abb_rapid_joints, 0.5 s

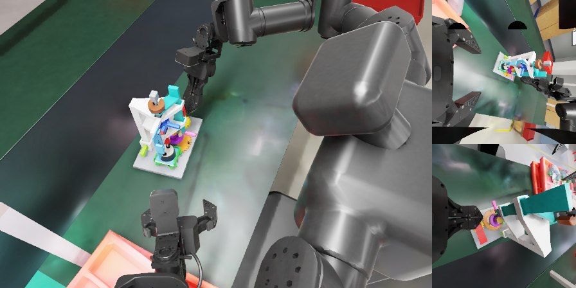R joints -51 -59 56 -108 -22 43 64, 462 -175 115, 2 48 -88, 99 -10 -3, 0. L joints -43 102 -59 -153 77 27 2, 297 137 191, 40 -58 -71, -82 -57 0, 108. Camera 101 321 886, 25 -46 -85, -88 -47 0
T_ROB_R: MoveAbsJ [-50.9,-59.4,56.0,-108.2,-22.1,43.4,63.5], vmax, fine, tool0;
T_ROB_R: g_MoveTo 0.0;
T_ROB_L: MoveAbsJ [-42.6,102.1,-59.1,-153.4,77.4,27.5,1.8], vmax, fine, tool0;
T_ROB_L: g_MoveTo 107.8;

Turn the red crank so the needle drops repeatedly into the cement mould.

T_ROB_R: MoveAbsJ [-52.9,-59.3,56.3,-99.9,-19.4,37.0,67.0], vmax, fine, tool0;
